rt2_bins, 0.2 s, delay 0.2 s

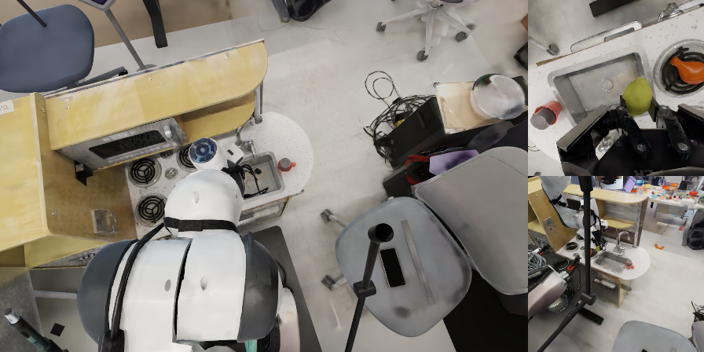R 546 -150 129, 2 -7 -100, 26 96 -6, 35. Camera 254 -196 1070, 28 -8 -96, -27 -96 0

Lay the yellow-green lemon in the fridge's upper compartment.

0 127 131 140 128 122 157 197
